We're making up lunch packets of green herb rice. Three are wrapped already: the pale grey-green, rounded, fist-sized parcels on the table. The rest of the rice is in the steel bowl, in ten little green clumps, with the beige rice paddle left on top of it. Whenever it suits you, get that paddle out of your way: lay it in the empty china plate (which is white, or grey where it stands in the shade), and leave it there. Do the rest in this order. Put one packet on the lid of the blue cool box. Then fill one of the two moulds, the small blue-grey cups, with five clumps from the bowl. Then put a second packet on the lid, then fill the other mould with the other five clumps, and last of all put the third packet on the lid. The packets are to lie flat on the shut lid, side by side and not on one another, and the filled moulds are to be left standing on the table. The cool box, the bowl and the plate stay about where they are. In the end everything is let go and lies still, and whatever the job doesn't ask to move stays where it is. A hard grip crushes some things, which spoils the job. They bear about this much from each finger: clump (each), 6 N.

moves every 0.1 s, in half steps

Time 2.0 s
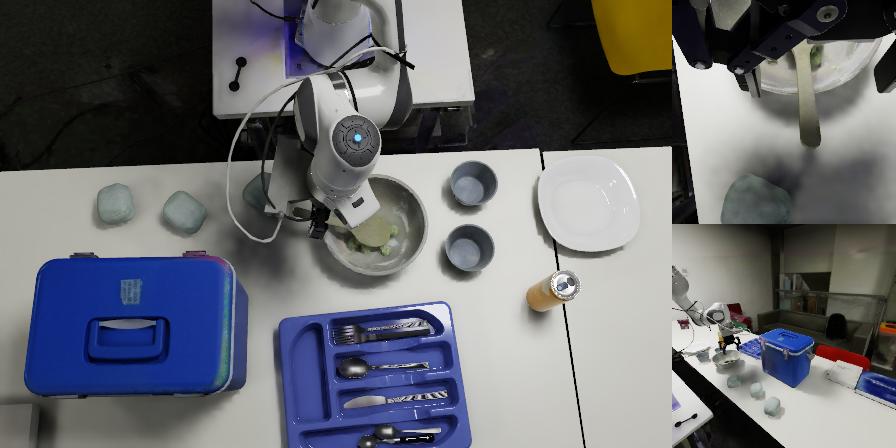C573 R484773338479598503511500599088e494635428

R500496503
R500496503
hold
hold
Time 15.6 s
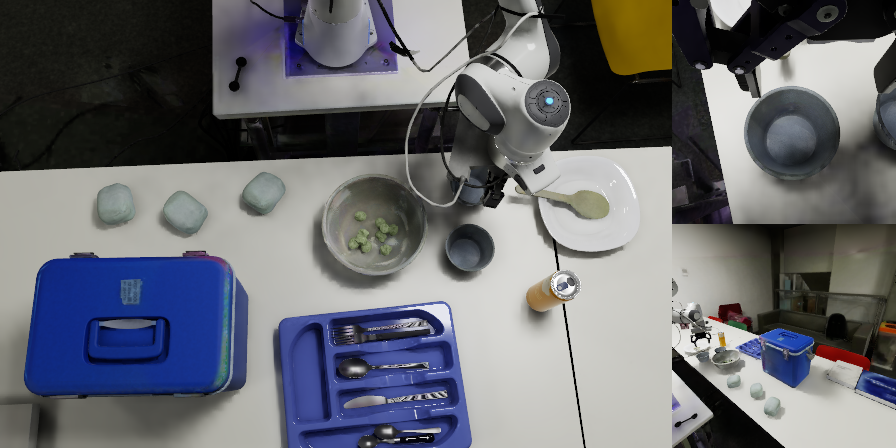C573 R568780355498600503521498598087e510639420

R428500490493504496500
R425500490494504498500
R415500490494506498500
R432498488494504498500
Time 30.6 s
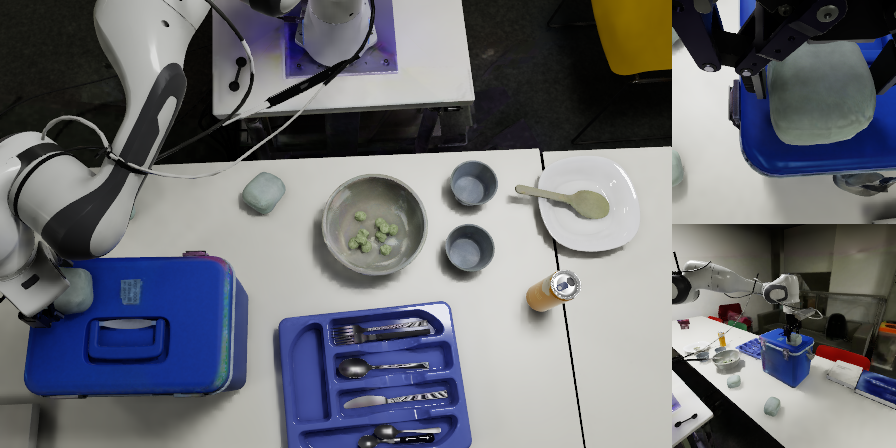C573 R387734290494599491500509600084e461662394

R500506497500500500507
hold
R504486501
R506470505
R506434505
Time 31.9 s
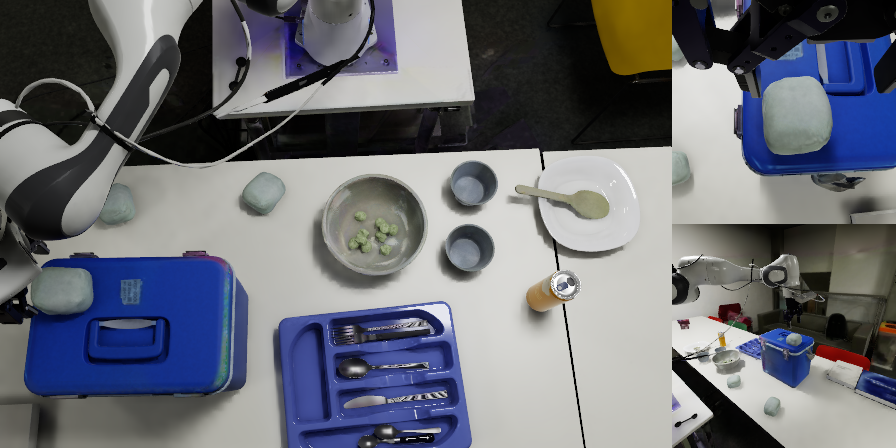C573 R387714290494599490499510599088e460663394

R500504503
hold
hold
hold
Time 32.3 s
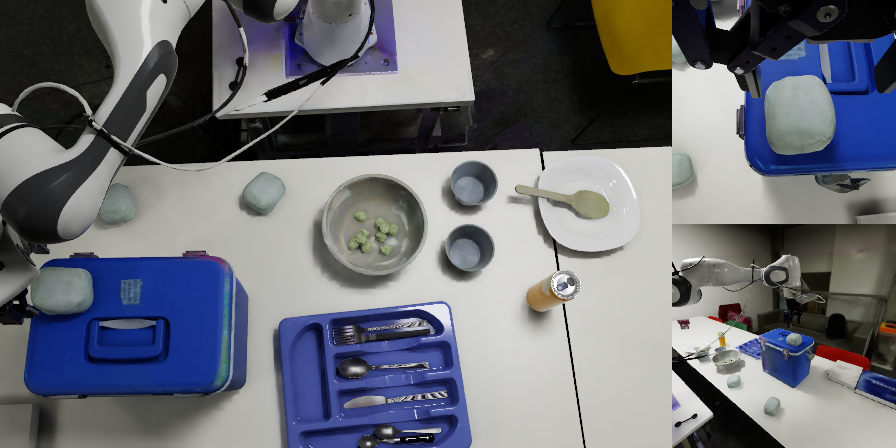C573 R387714290495599491499509600088e459665393

hold
hold
hold
hold
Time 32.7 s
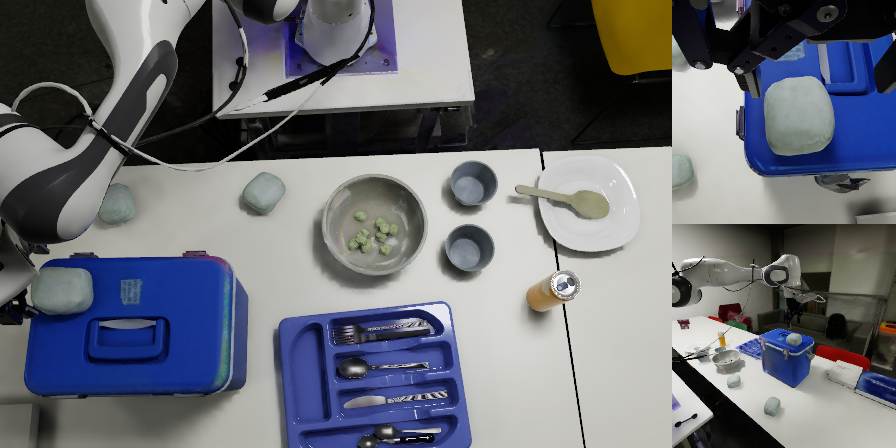C573 R387714290495599491500509600088e459665393

hold
R528506510502502501460
R553510520502504501460
R581512531502504501460
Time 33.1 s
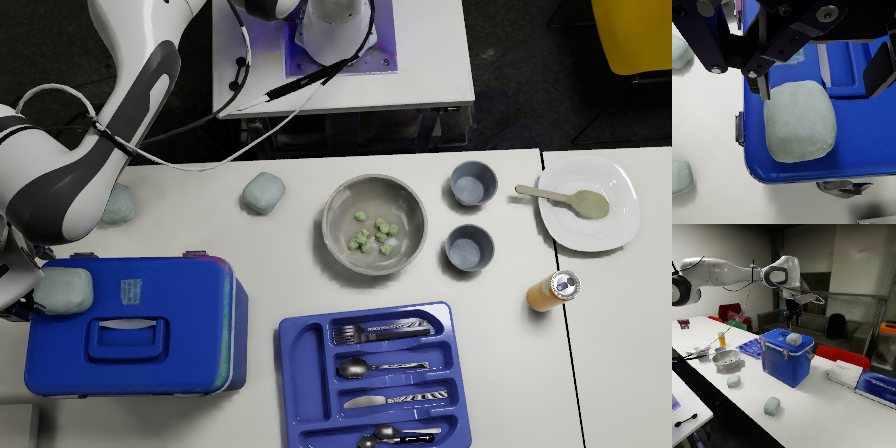C573 R390716290496600492501509600070e461663394

R598510542502504501470
R606508554503506503480
R582506552502504504489
R581508556502504504500
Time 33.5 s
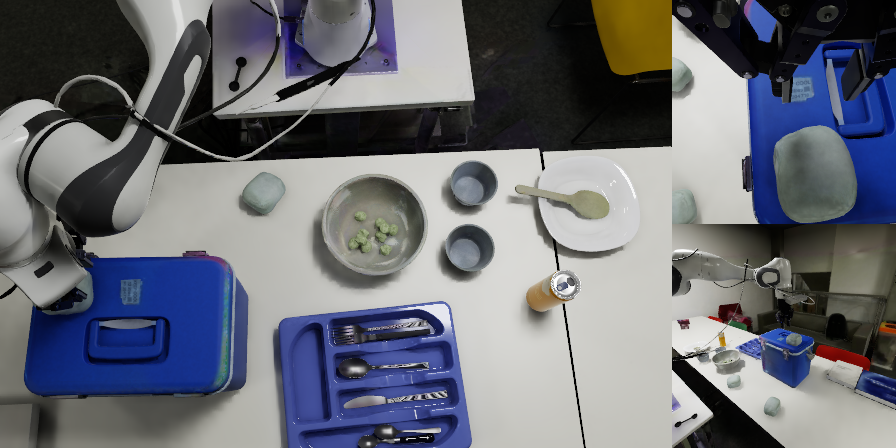C573 R403717292497600492504508600045e468654399

R581512559502504504500
R588516560502506504500
R572514551501504506500
R576514552501504506500
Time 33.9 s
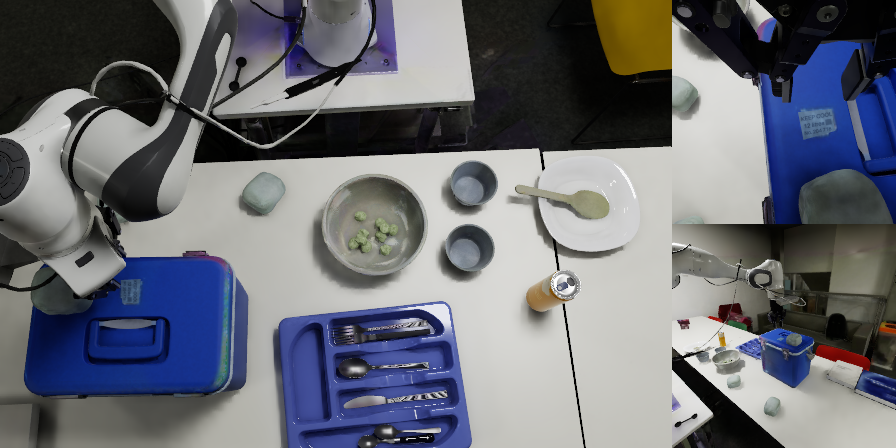C573 R414718296498600494507506600045e474647406

R578516554499504507500
R585520557499504507500
R567516550499504507500
R570516553499504504500
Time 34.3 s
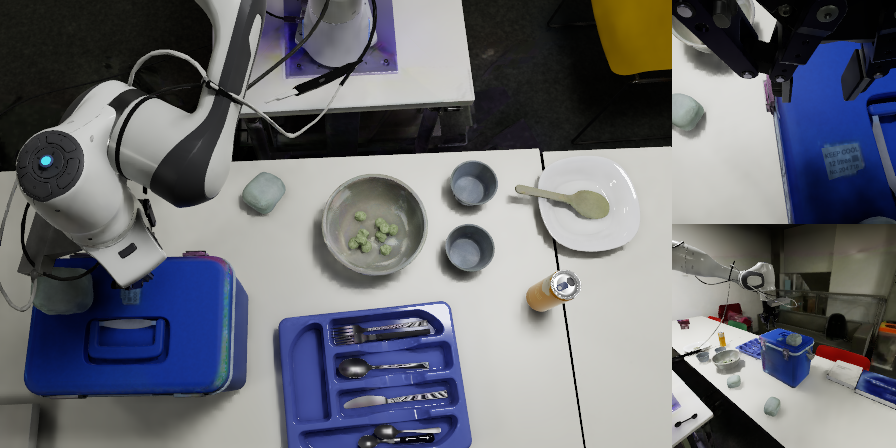C573 R425721300498600495509505599045e479643412

R573518553499504504500
R579524555498504506500
R564520548498502506500
R569522549498504506500
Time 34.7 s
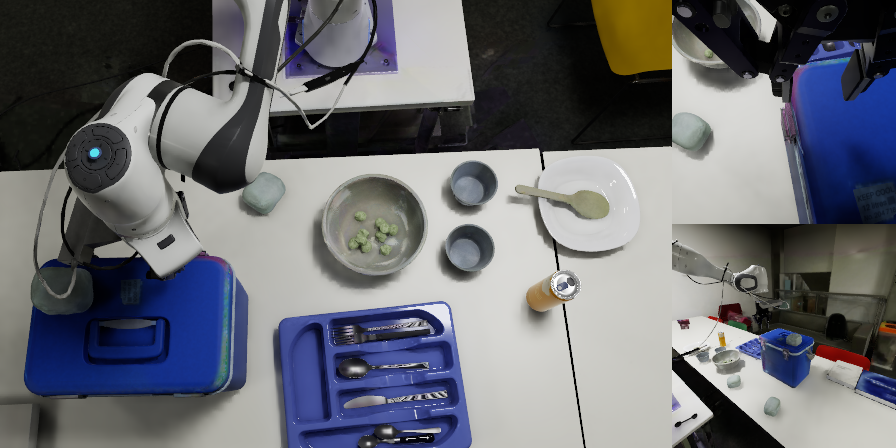C573 R436724305499600496512504599045e483639417

R570524550498504506500
R576528552498504506500
R561522545498502506500
R563524547498504506500
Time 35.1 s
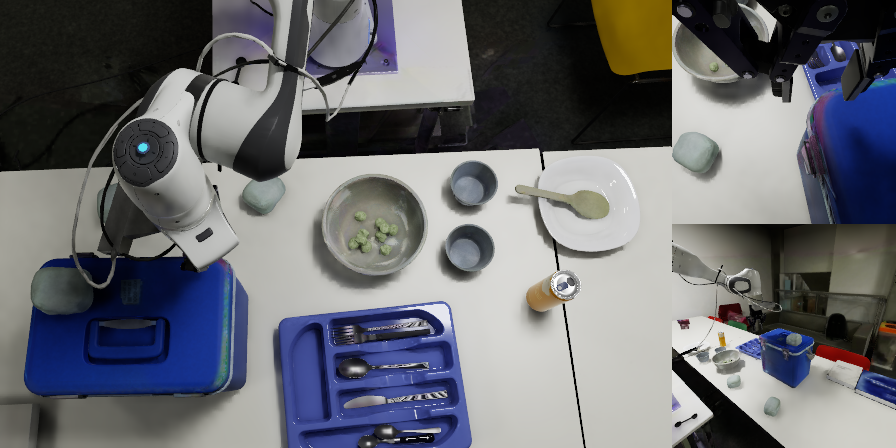C573 R447728308499600497514503599045e486637422

R564526548498504506500
R573532550498504506500
R557526544496502507500
R560530544496504507500
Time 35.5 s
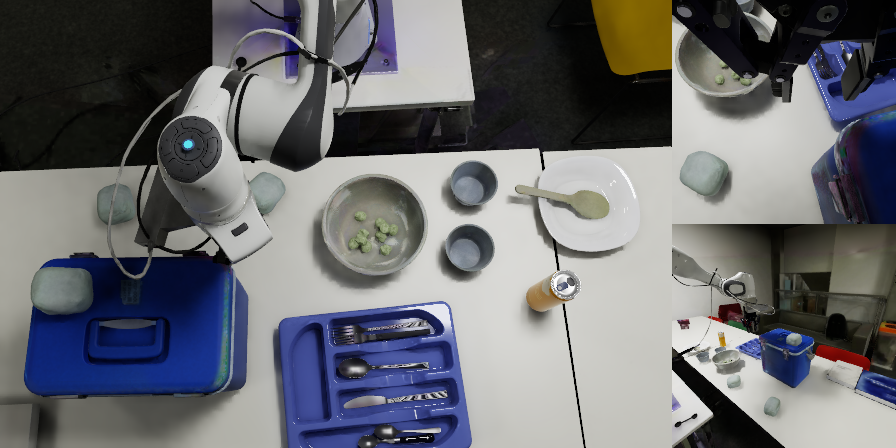C573 R458732312499600498517502599045e489636426

R561532545495504506500
R569538549496504505500
R555530543496502505500
R555534543496504505500
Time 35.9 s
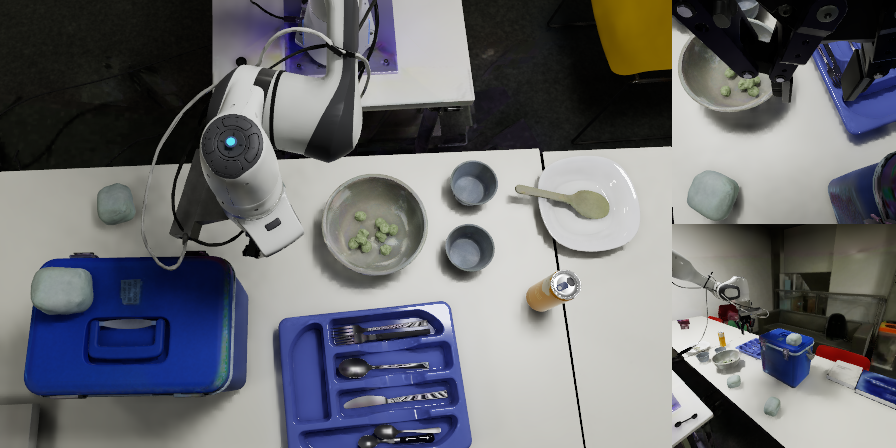C573 R468737316499600499519501598045e491635429

R558536543496504505500
R567544545496504505500
R553534539495502506500
R553538539493502505500
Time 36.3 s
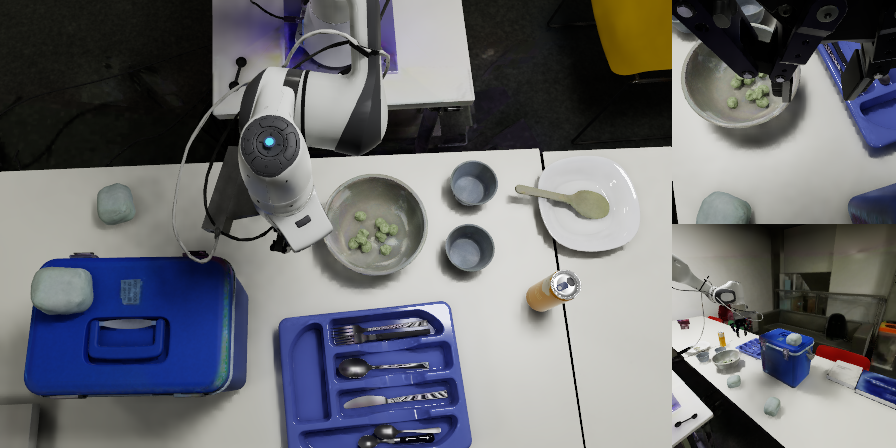C573 R477744320499600500522500598045e493635431

R555540540495504503500
R561548542495504503500
R549538538495504503500
R550542536495504503500
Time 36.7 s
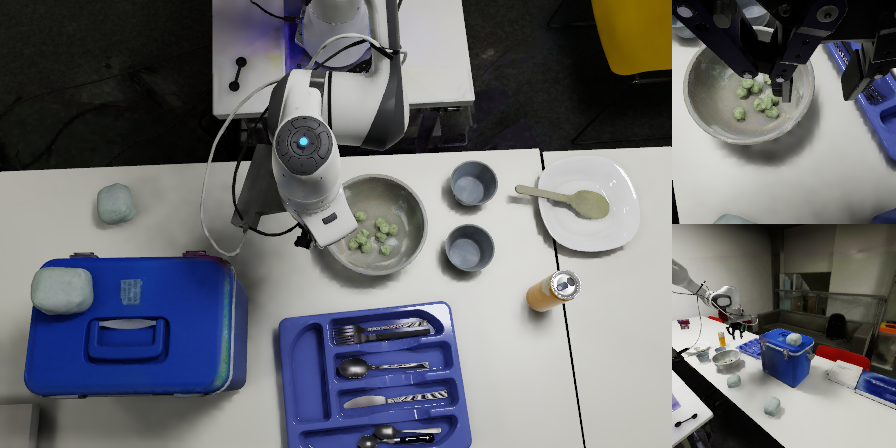C573 R486750323499600500524500597045e494634431

R552546538495504503500
R559552538496504502500
R546542533
R547548531496504502500
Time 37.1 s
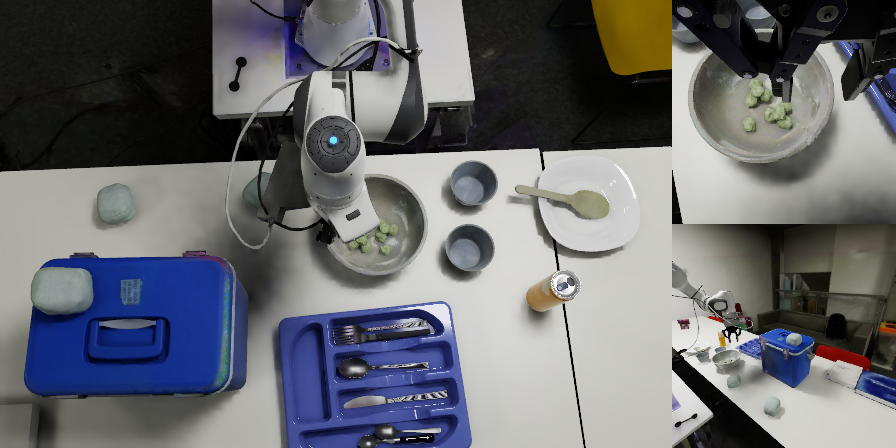C573 R494757327499600501526499596045e495634431

R548556529494504501500
R555568530494504501500
R544556526
R544560526497504500500
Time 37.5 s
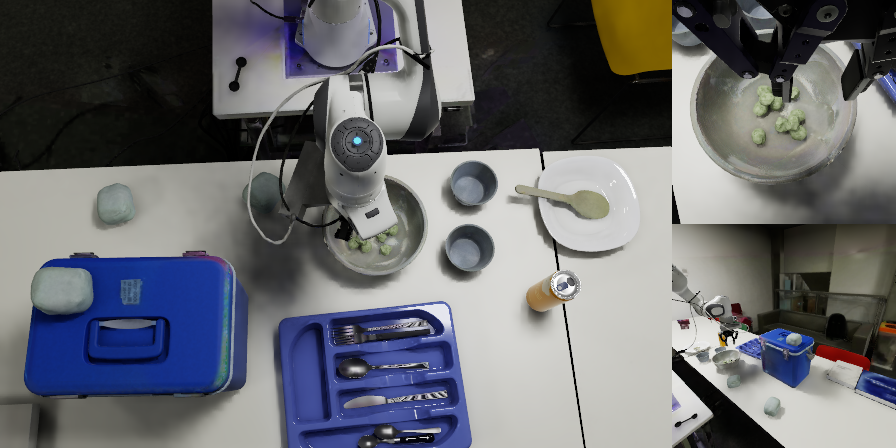C573 R502764330499600501529500596045e496635429

R542562524
R543564523497504500500
R541560523
R533552520496502502500
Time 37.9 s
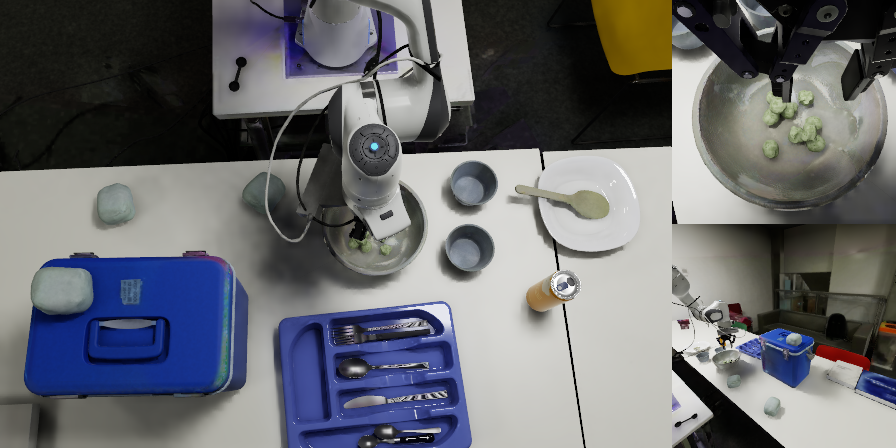C573 R509774333501600502532498595045e497636424

R524542518
R517536514496500502500
R513530513
R508524512
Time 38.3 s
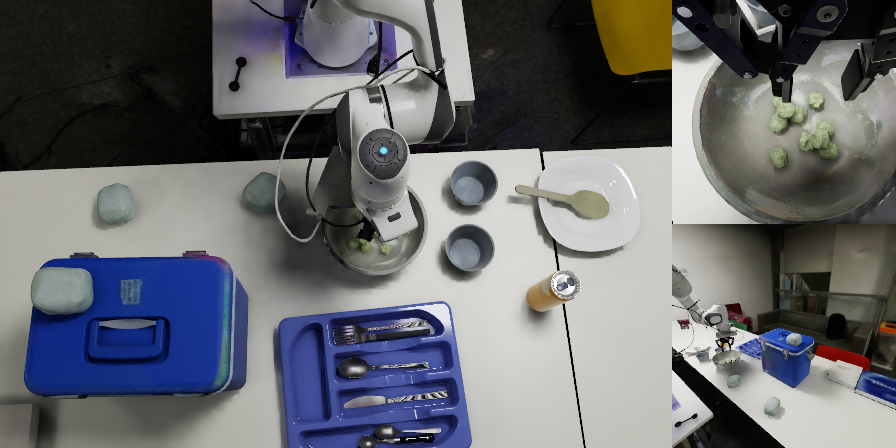C573 R513779334501600502533498594045e497637421

R508520512495500503500
R505518512495500503500
R507518514495498503500
R507518514496498505500
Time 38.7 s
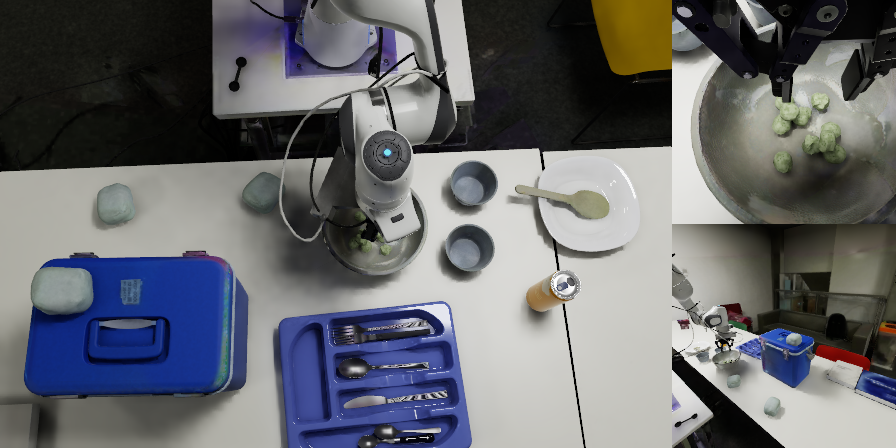C573 R515782334501600502534498594045e497638418

R504514511496498505500
R500510510495498503500
R496504507495496503500
R496502507495496503500
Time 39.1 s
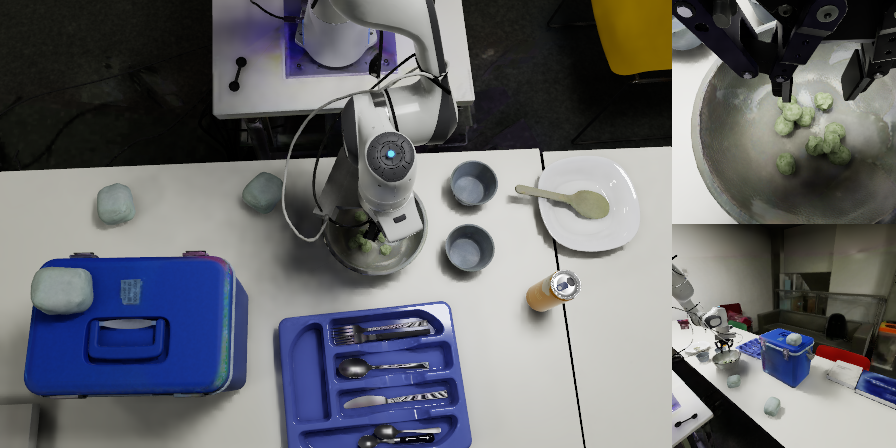C573 R515783335501600502535498594045e498639417

R495500509495496503500
R495500509495496503500
R495500509
R494498508
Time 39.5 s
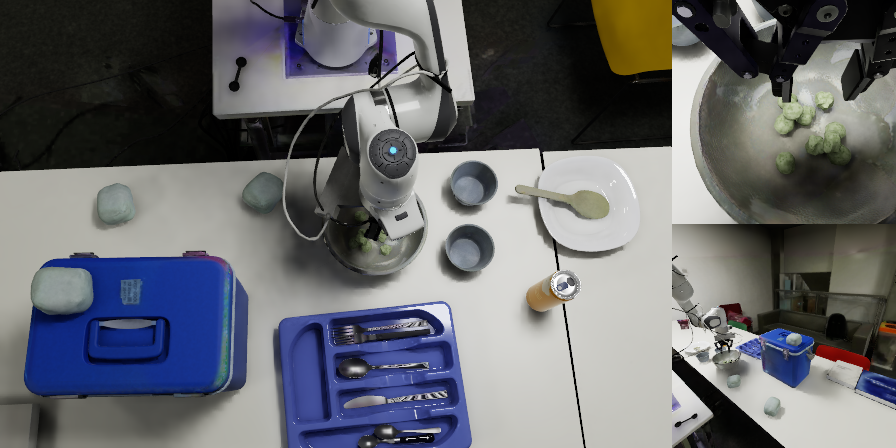C573 R516784335500600501533499594045e498639418

R493494505
R495492503
R496492502
R499494502
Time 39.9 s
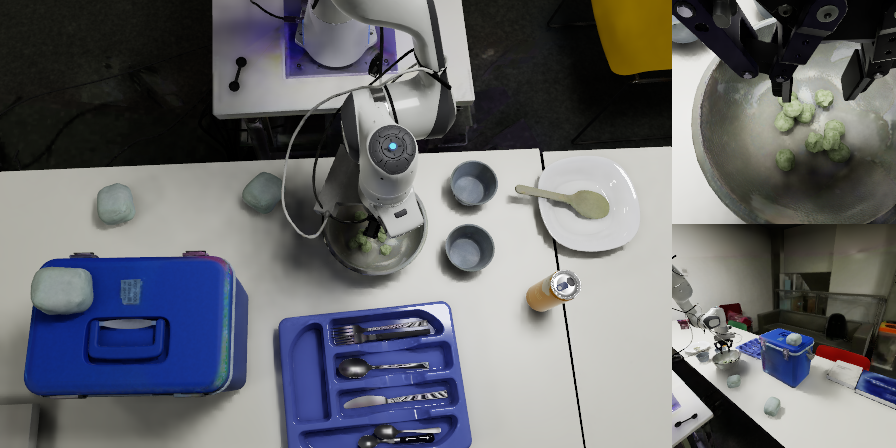C573 R515783336500600500533500594045e498638418

hold
hold
hold
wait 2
R509522502501502498490
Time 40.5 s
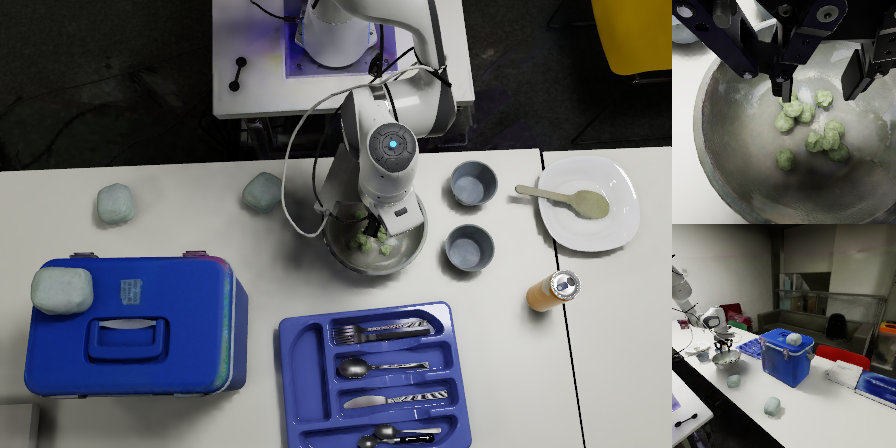C573 R515783336499600499533501594043e498638419

R520540504501502498490
R529568506501502498493
R536590504
R533588501
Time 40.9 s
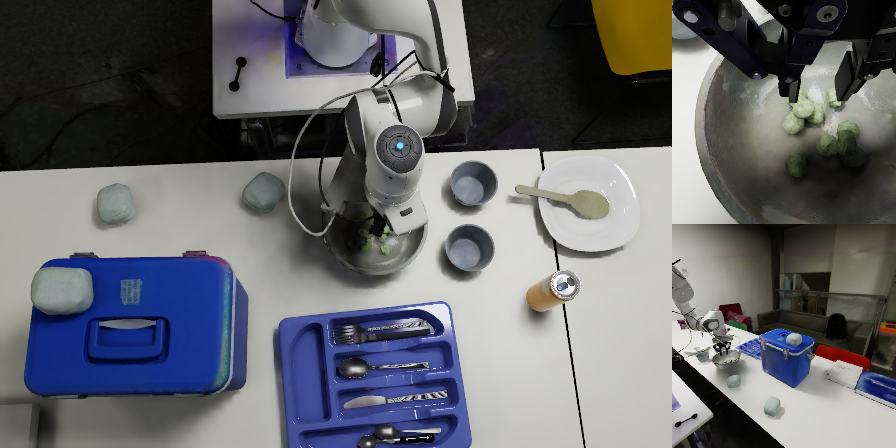C573 R518790338499600499534501594035e499640414

R523588498
R514586493
R506562487
R506542484
